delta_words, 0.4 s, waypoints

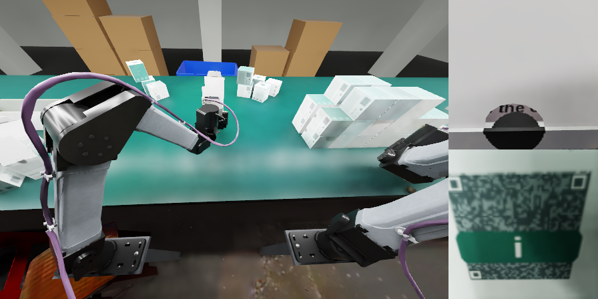R 688 333 257, 95 25 20, 22 -7 -97, 81. L -43 337 508, 4 13 99, 100 1 -4, 81. Camera 466, 2 76 65, 100 -2 0

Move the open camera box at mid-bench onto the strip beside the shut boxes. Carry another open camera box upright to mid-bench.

R right 75 up 5 away 5 tipaway 4 cw 2 tipright 5 close 6 L right 38 down 25 away 4 tipnear 1 tipleft 1 close 5
